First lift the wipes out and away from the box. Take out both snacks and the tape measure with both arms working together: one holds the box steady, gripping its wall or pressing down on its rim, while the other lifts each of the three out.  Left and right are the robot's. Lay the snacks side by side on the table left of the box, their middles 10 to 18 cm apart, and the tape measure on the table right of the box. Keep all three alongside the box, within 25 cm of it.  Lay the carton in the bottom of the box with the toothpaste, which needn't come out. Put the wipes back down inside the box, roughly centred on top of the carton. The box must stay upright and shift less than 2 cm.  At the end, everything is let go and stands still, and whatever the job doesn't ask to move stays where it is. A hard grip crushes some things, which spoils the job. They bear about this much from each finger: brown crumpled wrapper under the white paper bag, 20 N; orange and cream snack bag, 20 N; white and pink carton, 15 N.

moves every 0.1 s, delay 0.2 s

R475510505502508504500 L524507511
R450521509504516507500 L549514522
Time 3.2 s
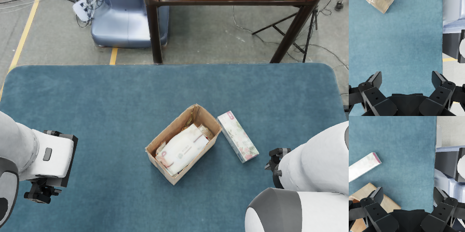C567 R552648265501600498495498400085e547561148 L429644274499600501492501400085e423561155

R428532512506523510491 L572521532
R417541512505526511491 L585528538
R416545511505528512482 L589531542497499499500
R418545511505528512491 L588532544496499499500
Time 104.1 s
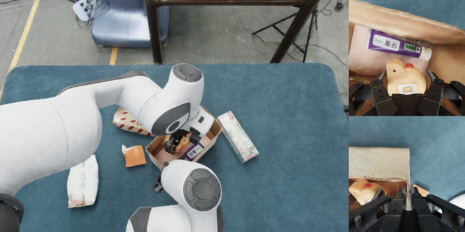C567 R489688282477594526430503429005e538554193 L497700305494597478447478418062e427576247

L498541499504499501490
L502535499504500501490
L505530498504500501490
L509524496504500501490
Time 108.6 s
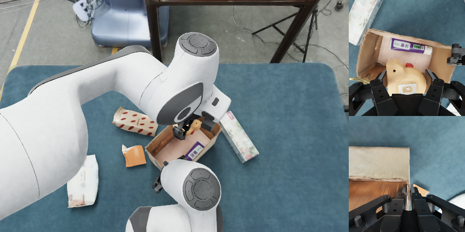C567 R488688282477594526430503429005e538554193 L505669310499599490446491416062e429566234

R501500500500500500530
R501500500500500500530
R504486496500500500530
R506471494500500500519
R510454491501500501506
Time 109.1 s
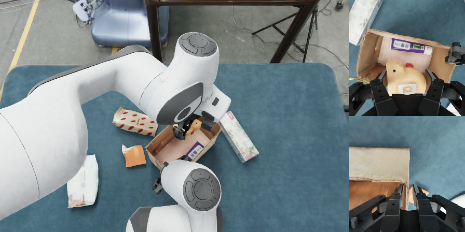C567 R489688281478594525430503429029e538554191 L505669310499599490446491416062e429566234

R515440489
R541444487502492499500
R563454486503483498500
R584470486503476497500 L511499495500491501490
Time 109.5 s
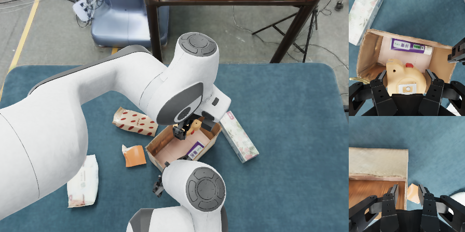C567 R491679280477594524432502427035e541554182 L505669310499599490446491416062e429566234

R592482486503472497500 L522499489500481501490
R593490486503470497509 L535498483499471501490
R592492487503468496509 L546497478499465500490
R592492489503468496509 L551497476499462499490
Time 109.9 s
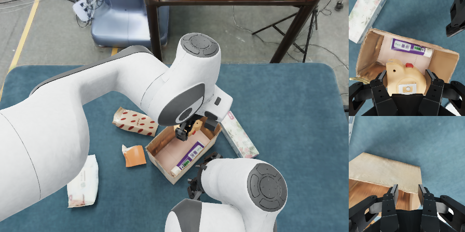C567 R517675276474595519455506411036e548554168 L508668309499599490458491410062e430566234

R593491490503468495500 L552498478500461499490
R593490491503468495510 L551499480500460498490
R593489492503468495510 L550499481500460498490
R594488495502468496510 L549499481500460498490
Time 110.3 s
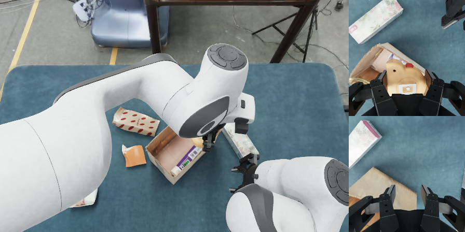C567 R545676272474596513489510401045e553555164 L522667301502600490495491401062e435566233

R596489496502468495500 L549498481500460498490
R599492498501468494510 L550502480500460498490
R601496498500468493510 L550506480499460498490
R603499498499467493519 L545523483499464497490
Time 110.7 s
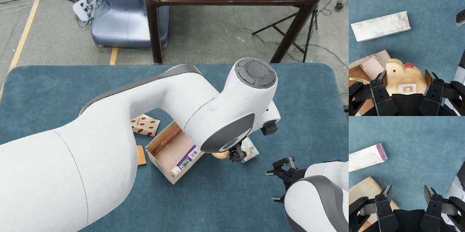C567 R570675269474596509523516404055e556555166 L535667295505600493534492406062e440566232

R605500497498467493511 L540539487499469497490
R579499498496477494510 L527556494499479498490
R552498499495488495500 L515569500500488499490
R527496501495495496500 L506575503501494500490
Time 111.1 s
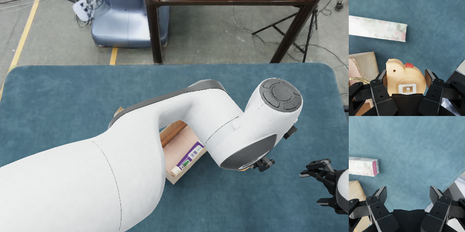C567 R596675267476597505554517417074e559554174 L547674289509599494561490422062e446570235

R514495500496498498500 L503577504501497499490
R510493499497499498500 L502575503
R510491499 L503572502503498499490
R510492500 L504561501503498500490
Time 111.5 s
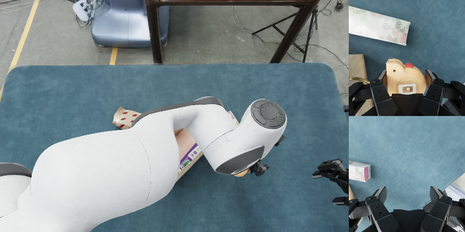C567 R601677267478598501558514419074e560554180 L548696289509599493564488424062e450578243

R508494500 L505551501503499500490
R505498499 L505537502503499500490
R503501498 L506526505504499499490
R501502498 L506514507504499499490
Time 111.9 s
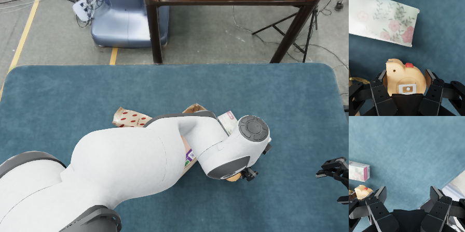C567 R603674268479598500559512420074e560554180 L547714288509599492564488424062e454586249

R500502499 L506506507504499499490
L505501506504499500490
L505502505504499500490
L505502505504499500490
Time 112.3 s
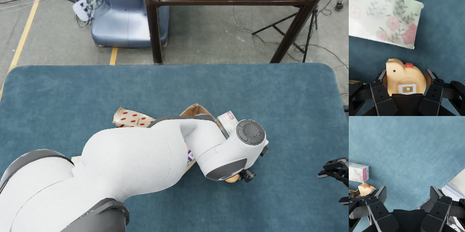C567 R603674267479598499558512419074e560554180 L548717288509599492564488424062e456589250

L504501504503499500490
L503501503
L501500502
hold
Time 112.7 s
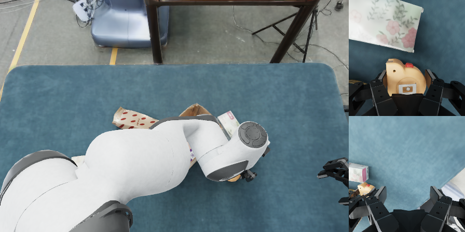C567 R603674267479598499557511419074e560554180 L549718289509599495565490425062e457589250

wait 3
L502500496
L505500491
L506500490
L506500490
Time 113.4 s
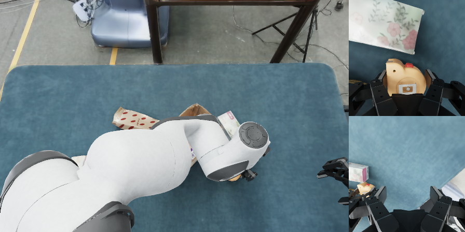C567 R603674267479598499558511419074e560554180 L549718289509599496565491425062e457589249

L504500492
L501500495
L500500497500500500520
L499500498500500500520
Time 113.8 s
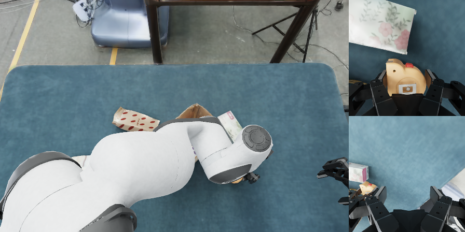C567 R603674267479598499558511419074e560554180 L551718287509599496565491425062e458589249

L499485498500500500520
L499470498500500500514
L498449497
L495431497
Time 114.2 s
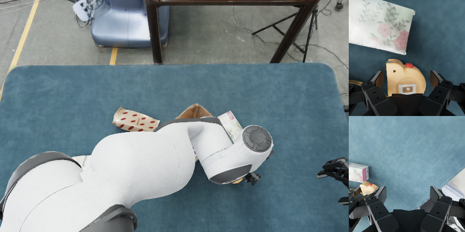C567 R603674267479598499558511419074e560554180 L552717287510599496565491425082e457587248

L488416497
L483407496497500502500
L476402496497501502500
L471400495497502502500
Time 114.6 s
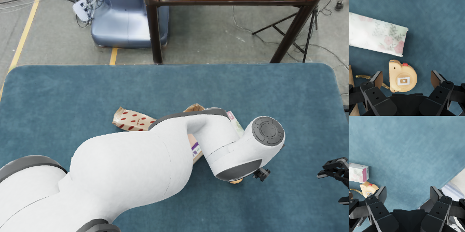C567 R603674268480598499558511419074e560554180 L554696289511599498566491426082e453580243

L453411497496506502500
L437422499494510501500
L417450501493515501500
L401474502492518501500
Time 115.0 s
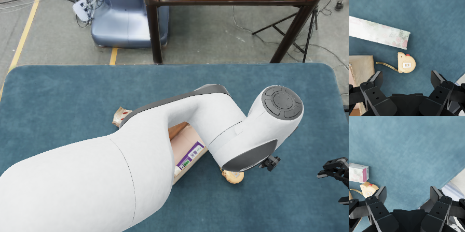C567 R603674268480598499558511419074e560554180 L543665293511599497563490423082e443567231

L393494500491520501494
L392502497490520500494
R492502508500495500500 L395503495490521499494
R485503517499489500500 L399501494491521499500
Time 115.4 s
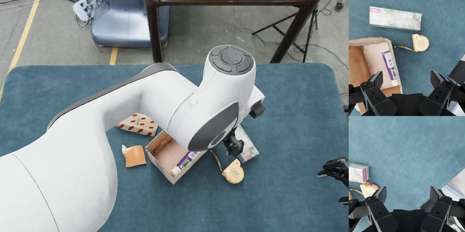C567 R603674268480598499558511419074e560554180 L517660299509599490550486415076e436560221

R472507532499480499500 L401500495491520498491
R462510545498472499500 L403499495490520498491
R458513555497468498500 L405505495487519496485
R457514560496466498500 L408510496483517495493
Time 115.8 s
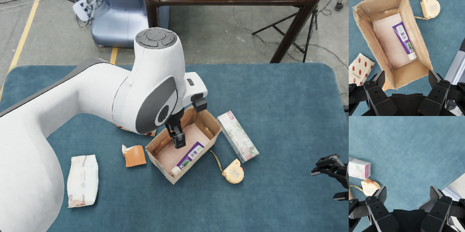C567 R596675272481598497568511427074e559554184 L486661304505598481533481407067e431557216

R458516563495466499500 L412521497478515494494
R459516563495466499500 L415529499475514494500
R459516563495467500500 L419538505471513493500
R458514561494467500500 L423544509468512491500
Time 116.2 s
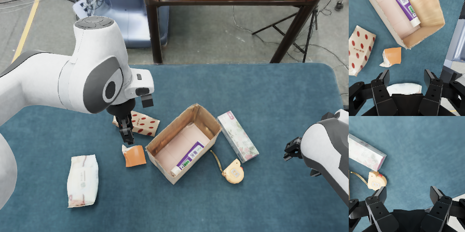C567 R583678288489599489588505454074e556555197 L455664304502594466520466408060e424559221

R457513561494466501500 L425546513466511490500
R456512561494466501500 L425547515466511490500
R455512561494466501500 L435551515470509490500
R455512561494466501500 L446553514474508491500
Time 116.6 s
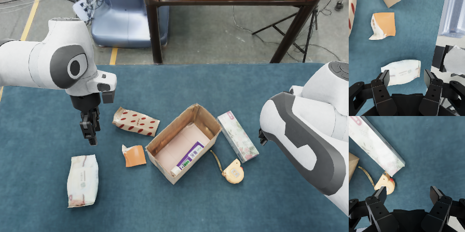C567 R570681304497599483599501485074e551559213 L428677306499580440511440421060e412572239

R455513561494466500500 L470556510482506492500
R456513561493466499500 L490557506489505493500
R457513561493466498500 L504536503493504494500
R458513561494465497500 L508514502496505495500
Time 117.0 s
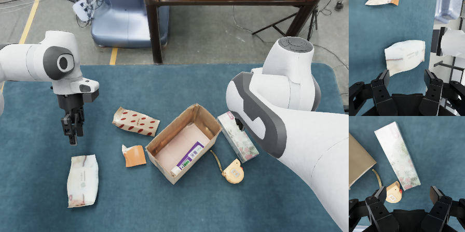C567 R555685321504598480598500521074e544567228 L412699309501566425505425434060e403592256

R471510546495474497500 L507497503498504496500
R484507530496484498500 L504488503499504497500
R496503515496491499500 L502487501499503497500
R502499507496494500500 L501488498498503497500
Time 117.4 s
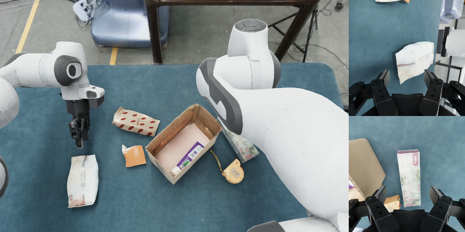C567 R545688333510597479591499541074e541573236 L414704310501565424504424435060e402598260

R503497504497495500500 L501490496498503497500
R502497503497496500500 L501493496499502497500
R502499504498497500500 L502496497
R501501503 L502498498
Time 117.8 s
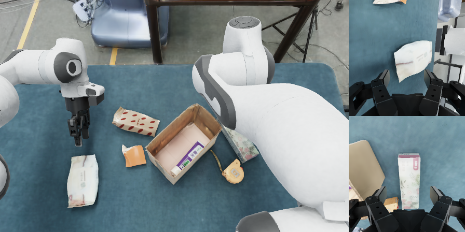C567 R546687334511597478590500544074e540575239 L414701310500565424501424435060e403597260

R500503503 L502500497
R499503501 L502501497
L503501497
L503501498
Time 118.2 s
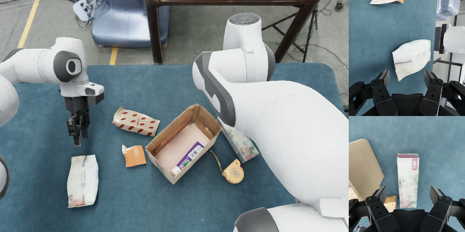C567 R546687335512597477589500546074e540576240 L414700310499565424500424435060e403597259

R499498499 L503500498
R499498499 L502500499
R499498499
R499498498
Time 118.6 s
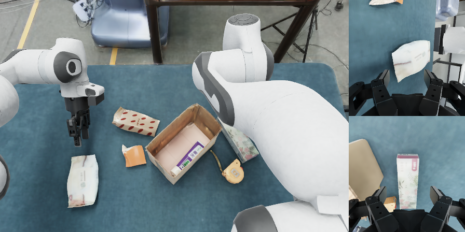C567 R546688335512597477589500546074e539577240 L414701309500564423500423436060e403597259

R499498498
R499498498
R499498498
R499498498
R499498498
R501512495
R503525492
R505539489
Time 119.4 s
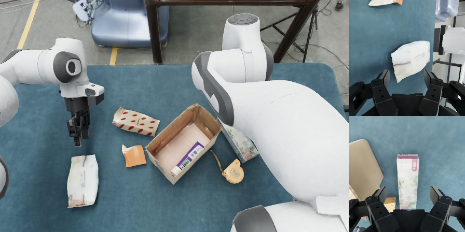C567 R546688335512597477589500546074e539577240 L414700309500564423500423436060e403596259

R506549488
R506549490
R505544493
R505536495
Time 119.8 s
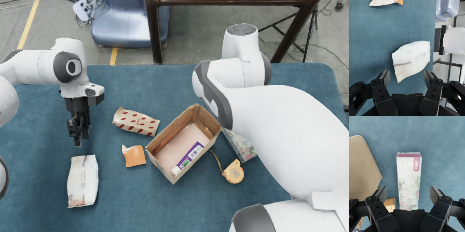C567 R547697331512596476589500546074e539578241 L414701310500564424500424436060e403596259

R504530497
R503528498
R503528498
R502529497
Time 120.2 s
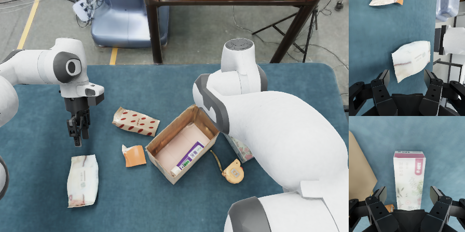C567 R548705329513596476589500546074e539580243 L414701310500564424500424436060e403596259

R502530497
R501524498
R499518500
R498513501
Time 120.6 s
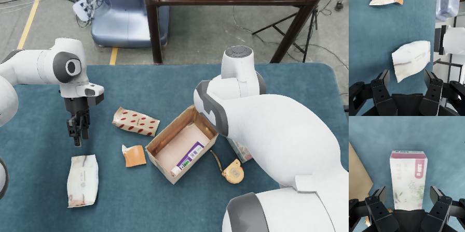C567 R550711328514596476589499546074e539582245 L414701310501564423500423436060e403596259

R498509502
R497509502
R497509502
R498508501
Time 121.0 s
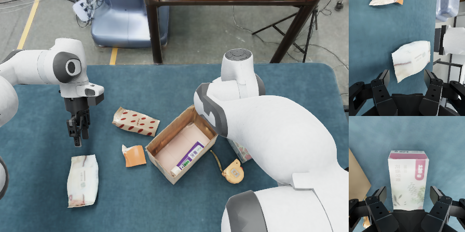C567 R550712328513596476589499546074e539582245 L414701310501564423500423436060e403596259

R499507500
R500504500
hold
hold
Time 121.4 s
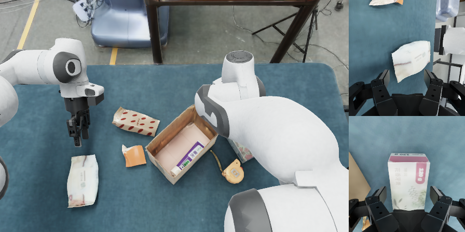C567 R550714328512597477589500545074e540583246 L414701310501564423500423436060e403596259

R498499500
R498499500
hold
hold
hold
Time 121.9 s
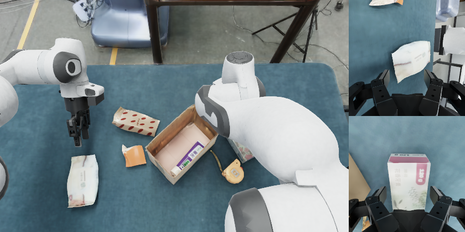C567 R549714328511597477589500545074e540583246 L414701310501564424500424436060e403596259

hold
R500499501500499499483
R500499501500499499483
R500499501500499499483
R500499500
hold
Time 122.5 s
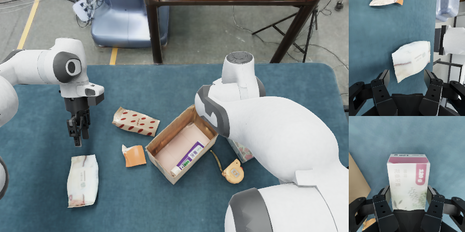C567 R549714328511597477589500545057e540583246 L414701310501564424500424436060e403596259

hold
hold
hold
R502499500
R503499500
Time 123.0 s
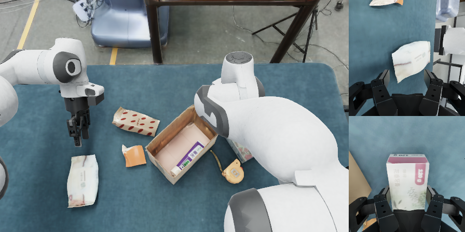C567 R548714328512597477589500546057e540583246 L414701310501564424500424436060e403596259

R504499500
R504499500
R503499500
R502499500
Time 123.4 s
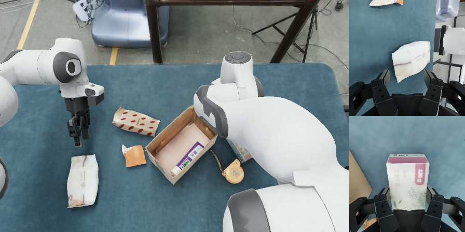C567 R549714328512597477589500546057e539583246 L414701310501564424500424436060e403596259

hold
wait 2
R501493501 L501508493500498500500
R502486501 L502516486501495500500
R502475502 L502522480502493500500
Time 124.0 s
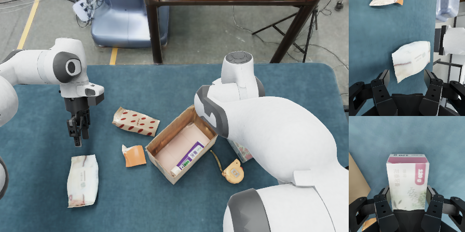C567 R549714328512597477589500546057e539583246 L414701309501564424500424436060e402596259

R502464502 L502525476503493500500
R503452502 L501520478502494500500
R503443501 L500514482502496500500
R503439500 L501509488
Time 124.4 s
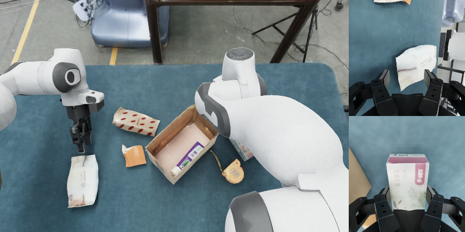C567 R550708329513597478589499546057e540580243 L415709304506566425505425434060e400596258

R502438500 L501508493
R502439499 L501508495
R503440499 L501509496
R503441500 L500506497
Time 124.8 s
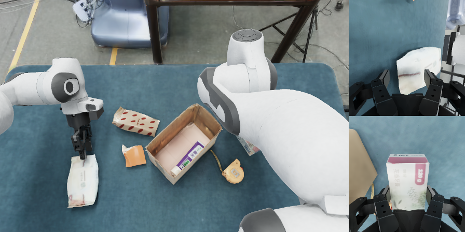C567 R550690330513597478589499546057e541574238 L415713301508567426506425434060e398595257

R503442500 L498504498
R503459500 L497502500
R502476499 L497501500
R502491499 L497501501
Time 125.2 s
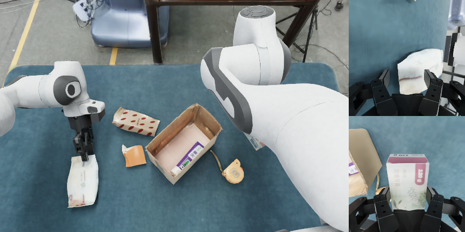C567 R551674331513597478589499546057e543570233 L416715300508567426506425434060e398595257

R501499498 L497501501
R501501498 L497501500
L498501500
L498501500
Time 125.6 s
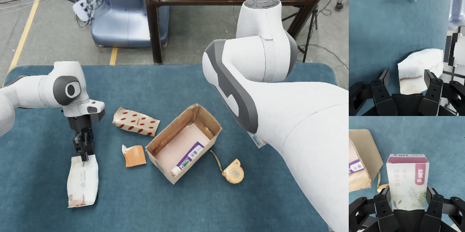C567 R551671331513597478589499546057e543569231 L416715300508567426506426433060e398595257

L498501500
L498501500
R499500502 L498501500
R499500502
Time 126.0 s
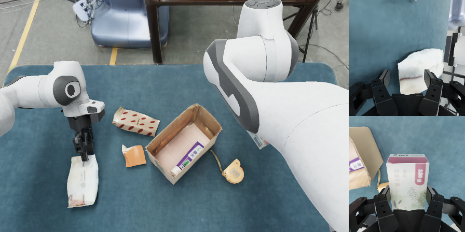C567 R552671330512597477589499546057e543569231 L416715300508567426506426433060e398595257

R499500502
R500500502
hold
hold
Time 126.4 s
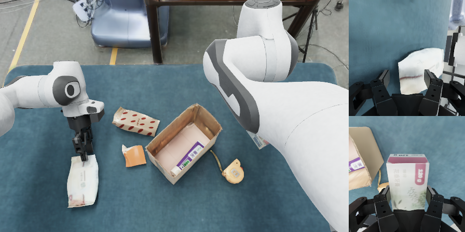C567 R551671330512597477589500546057e543569231 L415715300508567426506426433060e398595257

hold
hold
hold
hold
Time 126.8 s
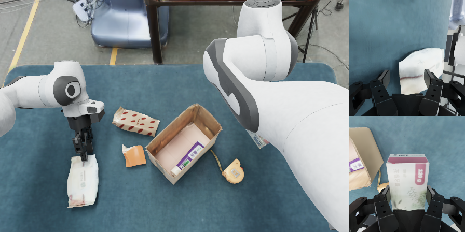C567 R551671330512597477589500546057e543569232 L415715300508567426506426433060e399595257

hold
R490491496504514501500
R481484492508528501500
R472476487512540501500
R463471483515546503500
R457469476517548504500
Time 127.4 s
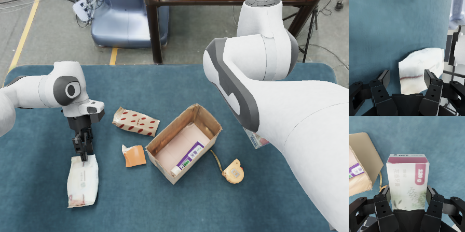C567 R550669331511597479596495529057e543568230 L415715300508567426506426433060e399595257

R455470471518548504500
R452473466519546505500
R449476463520544506500
R441482458522538506500 L500499496
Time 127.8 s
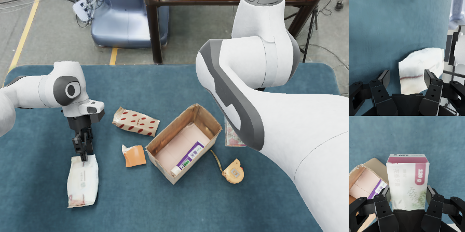C567 R539660329506600492598493482057e543562219 L415715300508567426506426433060e399595257

R435486454524533505500 L500499492
R433496451525527503500 L501499488
R433504450524523502500 L501499485500499500500
R453520459518516503500 L501499482498499500500
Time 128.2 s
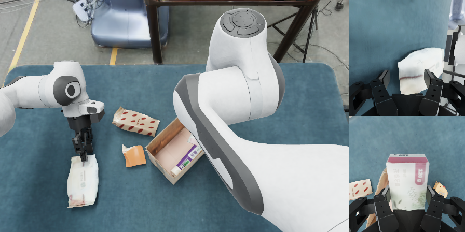C567 R520655323505599513586503449057e544556205 L415715300507567426506426433060e399594257

R472533469512510504500 L501499481497498500500
R492543482506506504500 L502497480492498499500
R502547491504505503500 L503495479489498499500
R502550496503504503500 L504494480488497498500
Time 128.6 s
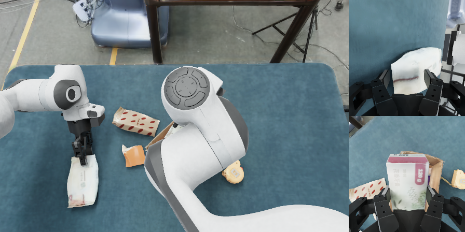C567 R506662314507596527580511441057e543555199 L415715296506566425506425435060e399593256

R500552499502504503500 L505496485489497498500
R498552499502503503500 L507497493490497498500
R498551499502503503500 L507497498491497498500
R497545499502503503500 L508497504491496498489
